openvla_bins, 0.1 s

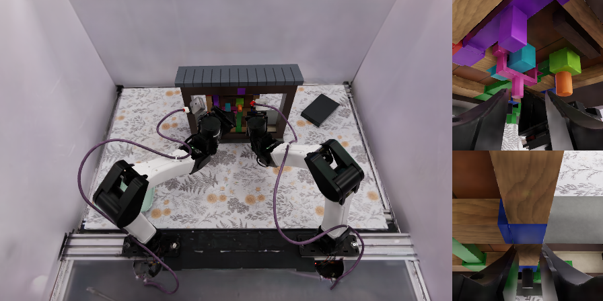R 111 -121 1032, -2 -71 71, 100 -2 0, 20. L 4 -126 935, 19 -74 65, 68 -38 -63, 38. Camera 949, -2 -51 -86

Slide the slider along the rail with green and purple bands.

128 128 128 128 128 128 0 128 128 128 128 128 128 105
